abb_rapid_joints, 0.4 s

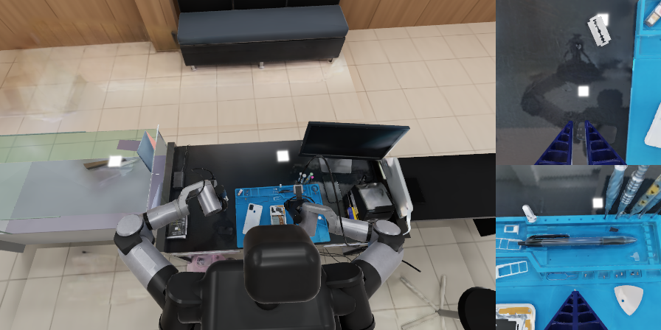R joints -42 -59 65 -117 -18 66 -10, 401 -204 48, 59 1 -81, 1 -100 -1, 1. L joints -60 60 -60 -113 64 82 22, 360 181 111, 17 1 -98, 1 -100 0, 14. Camera 30 36 1225, 45 -1 -89, -5 -100 -1
T_ROB_R: MoveAbsJ [-41.8,-58.8,64.9,-117.5,-18.5,66.1,-10.2], vmax, fine, tool0;
T_ROB_R: g_MoveTo 0.9;
T_ROB_L: MoveAbsJ [-60.1,60.2,-60.1,-113.4,64.3,82.3,21.9], vmax, fine, tool0;
T_ROB_L: g_MoveTo 13.5;

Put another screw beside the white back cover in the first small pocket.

T_ROB_R: MoveAbsJ [-37.3,-56.8,63.4,-109.4,-13.2,58.6,-11.6], vmax, fine, tool0;
T_ROB_R: g_MoveTo 0.0;
T_ROB_L: g_MoveTo 13.4;
